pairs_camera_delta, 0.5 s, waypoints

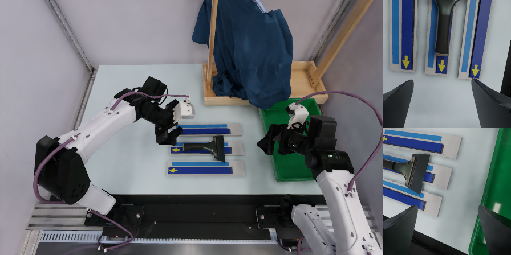R 276 47 764, -38 -30 88, 92 -9 37, 87. L -63 20 800, 63 36 68, 12 83 -55, 78. Camera 858, -2 -51 -86

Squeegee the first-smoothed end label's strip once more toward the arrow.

R: rotation rx=+0.0 ry=+0.0 rz=-0.1 grip=+1 | L: position x=-16 y=-8 z=-13 rotation rx=+2.2 ry=+0.5 rz=-0.2 grip=+1
